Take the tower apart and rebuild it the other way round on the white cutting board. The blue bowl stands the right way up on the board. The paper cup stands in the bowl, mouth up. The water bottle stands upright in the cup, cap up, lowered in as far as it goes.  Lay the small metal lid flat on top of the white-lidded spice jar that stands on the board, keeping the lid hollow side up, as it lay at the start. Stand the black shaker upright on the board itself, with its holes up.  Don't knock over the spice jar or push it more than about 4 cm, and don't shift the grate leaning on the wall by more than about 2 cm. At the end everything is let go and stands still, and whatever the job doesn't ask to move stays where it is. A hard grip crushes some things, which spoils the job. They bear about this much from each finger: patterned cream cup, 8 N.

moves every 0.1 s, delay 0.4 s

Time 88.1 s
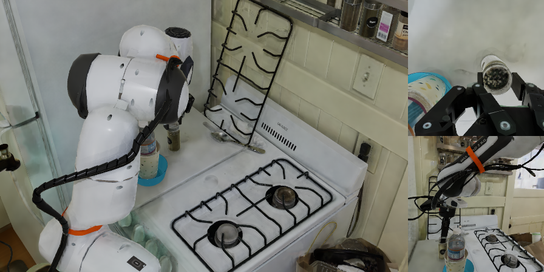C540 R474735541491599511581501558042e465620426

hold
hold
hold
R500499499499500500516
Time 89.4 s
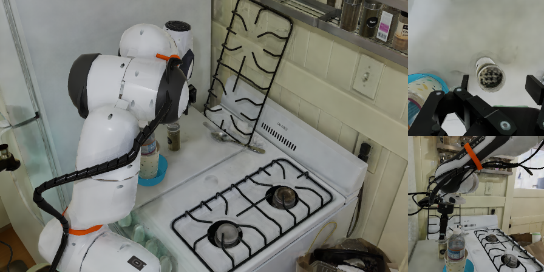C540 R475730544492599512581499559083e465620426

R494497492
R495496493
R496496494
R497496495
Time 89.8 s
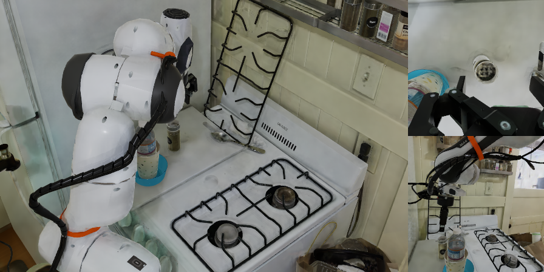C540 R475722544493599513581498559087e463618424

R499498496
R499499497
hold
hold
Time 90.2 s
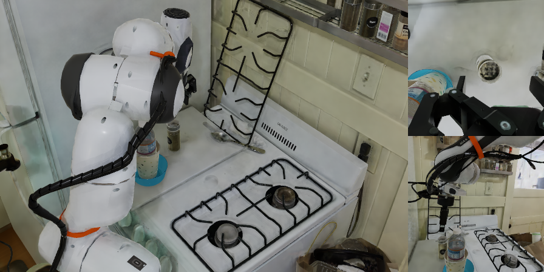C540 R474722543492599512581500558087e463618423

hold
R501501502
R501501502
R501501502
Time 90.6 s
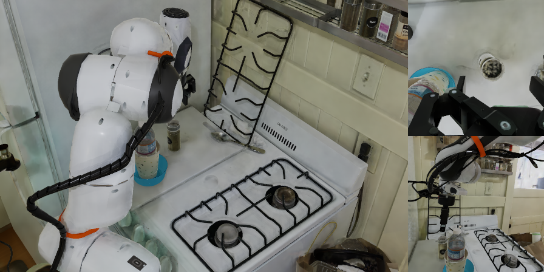C540 R474721542492599512581500558087e462617422

R501501502
R501501502
R501501502
R501501502
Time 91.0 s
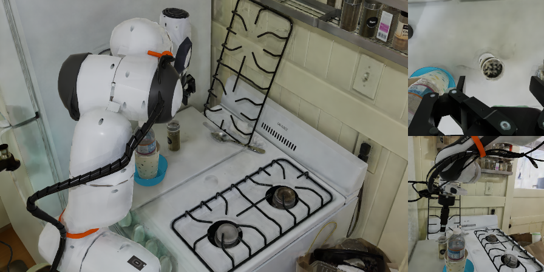C540 R474721542492599512581500559087e462617422

R500501502
R500501502
R500501502
R500501502
R500501502
R500501502
R500501502
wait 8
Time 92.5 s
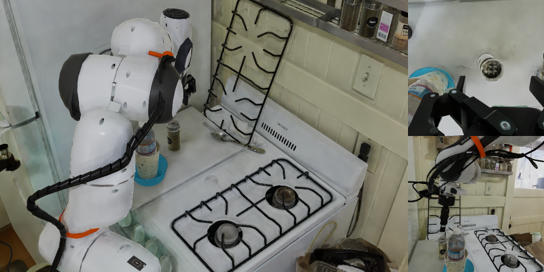C540 R474721542492599512581500559087e463617422

done
